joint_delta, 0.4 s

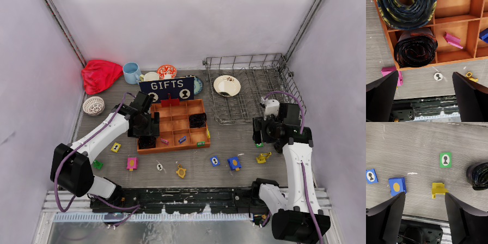R joints -10 54 56 -59 -11 -16, 214 -315 192, 56 10 -82, 18 -98 0, 58. L joints -28 83 64 -51 -4 -27, 255 168 128, 31 -8 -95, -1 -100 8, 79. Camera -167 -5 978, 50 1 -87, -1 -100 -2

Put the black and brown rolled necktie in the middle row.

R500500500500500500501 L479479440553406445501
